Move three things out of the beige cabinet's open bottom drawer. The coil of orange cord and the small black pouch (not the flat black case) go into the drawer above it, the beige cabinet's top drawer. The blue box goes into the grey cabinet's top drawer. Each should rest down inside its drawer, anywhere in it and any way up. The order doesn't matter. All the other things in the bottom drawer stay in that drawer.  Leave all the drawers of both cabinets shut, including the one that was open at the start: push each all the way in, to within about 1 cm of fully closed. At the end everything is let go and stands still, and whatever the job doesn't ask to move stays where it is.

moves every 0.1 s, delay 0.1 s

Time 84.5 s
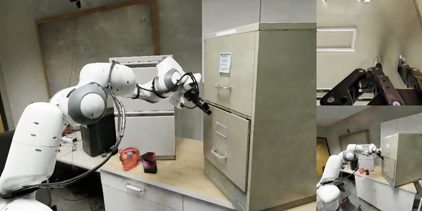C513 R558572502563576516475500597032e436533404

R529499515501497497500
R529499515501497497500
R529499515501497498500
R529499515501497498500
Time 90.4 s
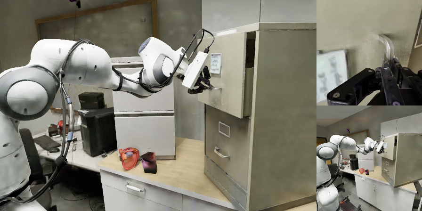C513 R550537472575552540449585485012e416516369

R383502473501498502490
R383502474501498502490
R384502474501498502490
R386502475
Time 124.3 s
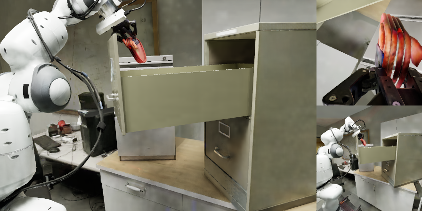C513 R473485504544572553410536525025e413519385

R541513419486478504490
R537522420485478505490
R532532421484477506490
R528539423484476507490
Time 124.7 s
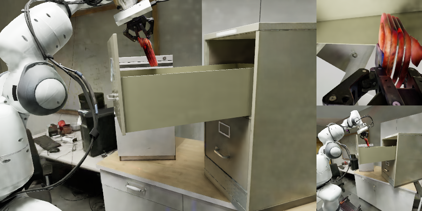C513 R488490480530583548406533501025e417517379

R519542430486477508490
R512543436488478509490
R504543443490479509490
R497543447491479510490
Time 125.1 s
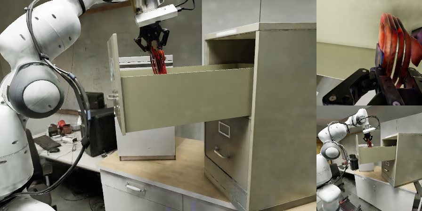C513 R496504460513592537406523477025e420517375

R491545451492480510490
R486547454492480511490
R485545464495483510490
R486542473497487508490
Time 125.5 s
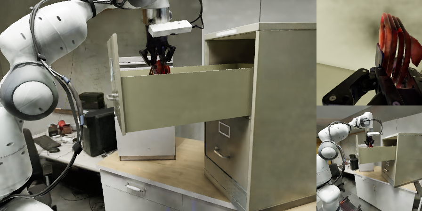C513 R497519448498597526410510458025e420517372

R488534481500491505490
R490528486501494503490
R492520489503496501490
R493514491503497499490
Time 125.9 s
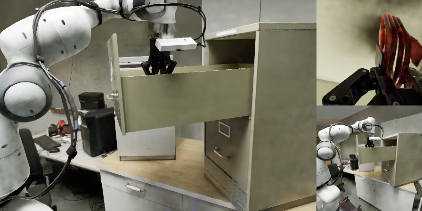C513 R496530444489597521413501450025e419516369

R493511492503498498490
R493509492503498498490
R493509493502498498531
R493509493501498499531
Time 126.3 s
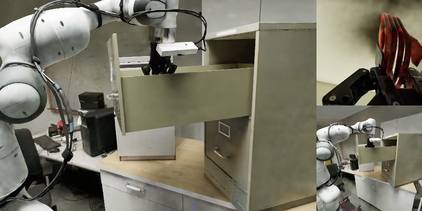C513 R496532444489597523414502450025e417516366

R493508494500498499531
R494506495501498498522
R494505495501498498514
R495504494501498498505
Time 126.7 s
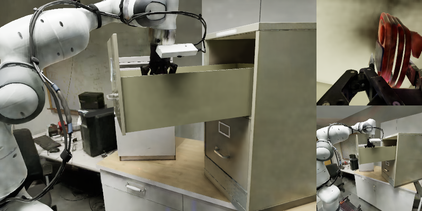C513 R495533444489597523414502449053e417516365

R494504493
R495505494
R496505497
R498505500
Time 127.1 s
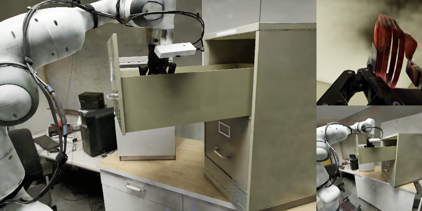C513 R494533442490597524415504448056e415516362

R500503501
R501502502
R502500501
R502499501
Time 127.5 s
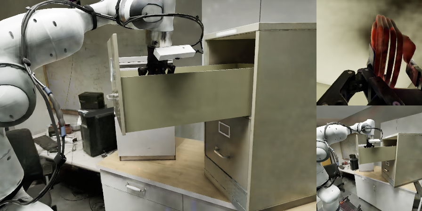C513 R494534442490597524415504448056e414515361

R502498501
R502498501
R502498501
R502498501
R502498501
R502498501
R502499501
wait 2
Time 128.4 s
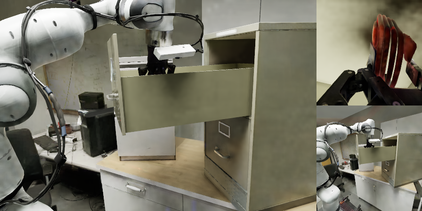C513 R494534442490597524415504448056e414515361

hold
hold
R500500498
R499500498
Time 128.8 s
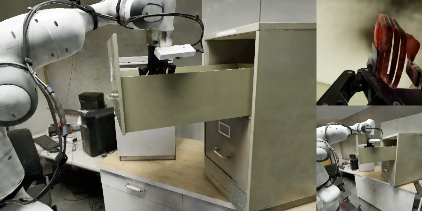C513 R494534443490597524415504448056e414515362

R499500498
R499500498
R499500498
R499500498
R499500498
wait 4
R501486497
R502473494
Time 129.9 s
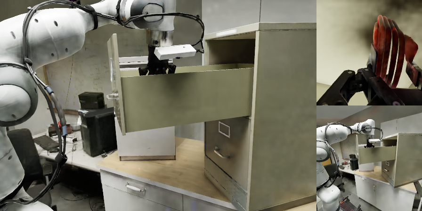C513 R494534442490597523415504448056e415515362

R502457499502503499500
R502447508504506499500
R496441531508513497500
R492438550511519495500
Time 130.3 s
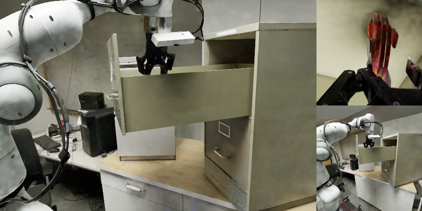C513 R493522440492596526413506451056e416516365

R485436567514525494500
R480433578517528493500
R476435584519530494500
R475439583520531494500
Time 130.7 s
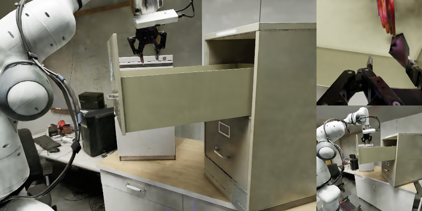C513 R488503457505592540405516475056e417516370

R474448581519531495500
R472455580519531496500
R467464577519529497500
R463471575519528497500
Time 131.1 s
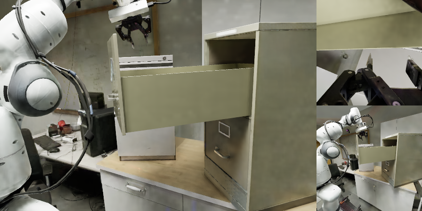C513 R478488480523582552403522508056e415517376

R453480570517526498500
R445487565515524499500
R435497559513523500500
R430503554512522500500
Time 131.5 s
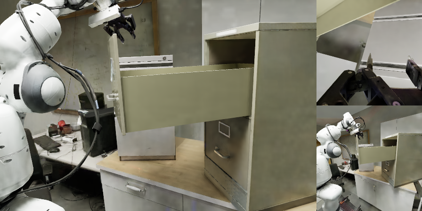C513 R464482499539574555410520538056e411517381

R427512543511523501500
R426520533510523502500
R435535506506526506500
R443546483503528508500
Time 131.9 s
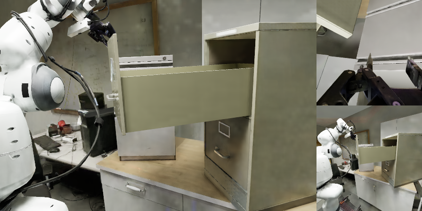C513 R442486511551569551421514560056e406518386

R463556455500530511500
R477562434499531512500
R495565418498530512500
R505567409498528511500
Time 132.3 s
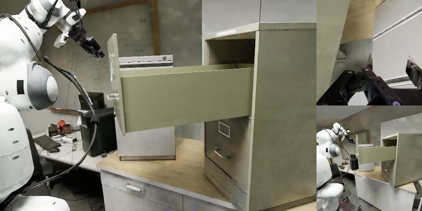C513 R431501503555576534443504582056e403517380

R512566411498524511500
R518565416499522511500
R524554437499516508500
R528544456500511506500
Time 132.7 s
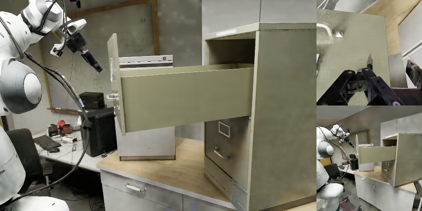C513 R436516480553583518466501594056e403515363

R524531477500505504500
R519522493501502502500
R514515502
R511511506
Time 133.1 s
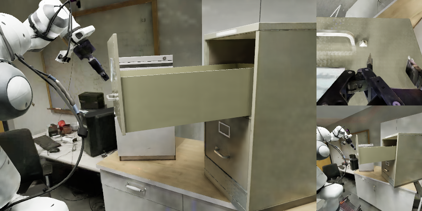C513 R445523471552585512475502597056e403515355

R512509507502497501500
R515508509502497501500
R525507511502497500500
R535507514501497499500
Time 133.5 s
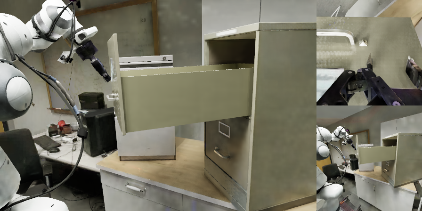C513 R446524472551585513475501597056e403515355

R547507517502498497500
R557507520502498495500
R571506524502499492500
R581506526502499489500
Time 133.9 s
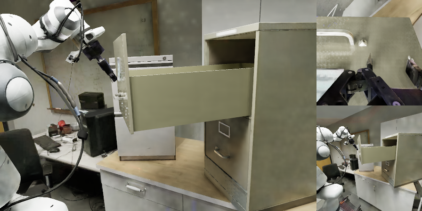C513 R454524474550585515473499596056e404515356

R588506528502499487500
R592505529502499485500
R593505529502499485500
R592505529502499485500
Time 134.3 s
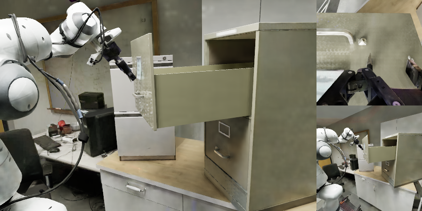C513 R474524479557580517473498596056e406515360

R590505528502499485500
R588504527502499486500
R588504527501499486500
R588503527501499486500
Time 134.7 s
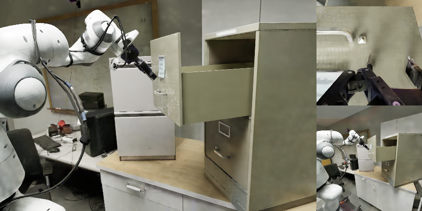C513 R495525486566572520473497596056e409515366

R589503527501500486500
R589503527501500486500
R590503527501500486500
R590502527500500486500
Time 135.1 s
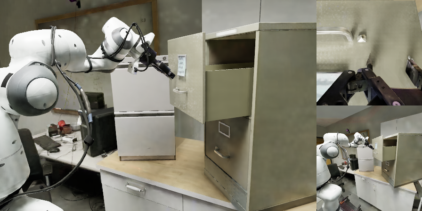C513 R516525492573565523473497596056e414516375

R590502527500500485500
R590502527500500485500
R585502525500500486500
R579502524500500488500
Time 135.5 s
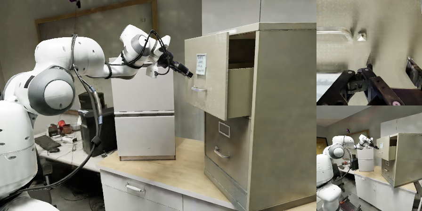C513 R534525497579557524473497596056e420519384

R565502519499500491500
R553502516499500493500
R542502513499499495500
R535502511499499497500
